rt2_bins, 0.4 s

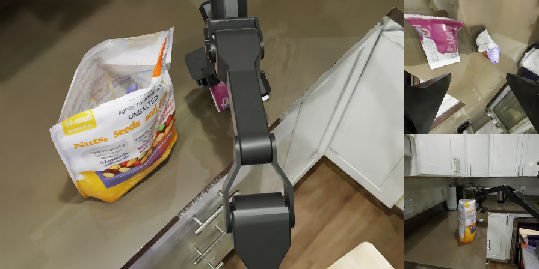R 533 -342 116, 41 -43 -81, 86 -12 50, 86. Camera 60 66 988, 37 -26 -89, -57 -82 0

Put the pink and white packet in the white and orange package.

0 117 142 111 152 135 138 0
